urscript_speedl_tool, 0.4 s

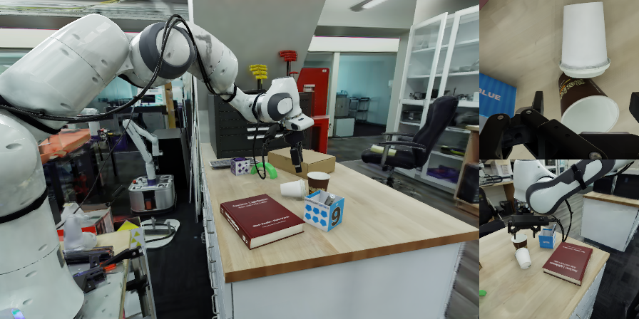R 231 292 875, 24 97 9, 30 -16 94, 88. Camera 439, -1 28 96, 100 2 0

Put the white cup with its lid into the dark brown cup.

speedl(in_tool([0.015, -0.002, 0.026, -0.01, 0.23, 0.02]), a=5)
rq_move(0)
